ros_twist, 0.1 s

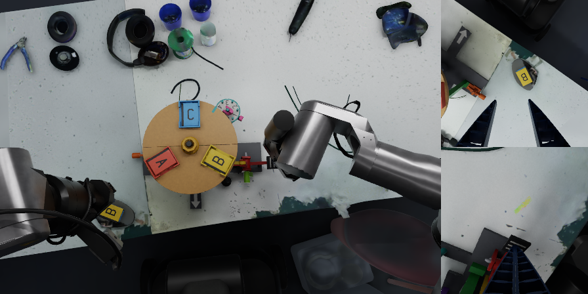R 320 -206 79, 0 2 -100, -90 -43 -1, 0. L 251 198 192, -7 -5 -100, -60 80 0, 47. Camera 241 -57 859, 17 -2 -99, -11 -99 0

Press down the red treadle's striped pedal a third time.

right_twist: {linear: {x: -0.002, y: -0.009, z: -0.058}, angular: {x: 0.00, y: 0.00, z: 0.00}}
right_gripper: {position: 0.000}
left_twist: {linear: {x: 0.007, y: -0.036, z: 0.016}, angular: {x: -0.01, y: 0.02, z: -0.25}}
left_gripper: {position: 0.046}
